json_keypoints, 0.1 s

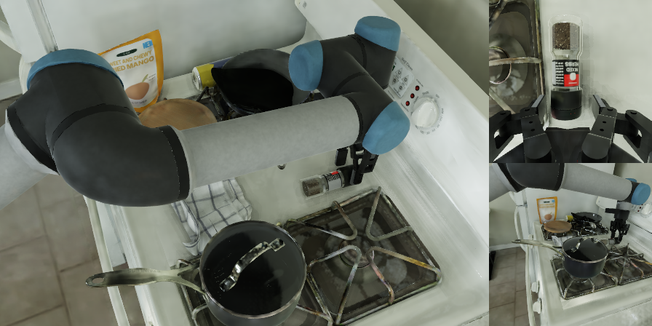R 816 134 41, -16 -23 -96, 5 97 -24, 56. Camera 385 -363 866, 23 56 -79, 92 -38 0
{"arm": {"points": [835.5, 161.9, 155.9, 814.4, 97.2, 50.0, 818.5, 170.6, 31.5]}}

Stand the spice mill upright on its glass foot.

{"arm": {"points": [834.4, 156.6, 150.7, 812.7, 91.9, 44.9, 817.4, 165.6, 26.2]}}
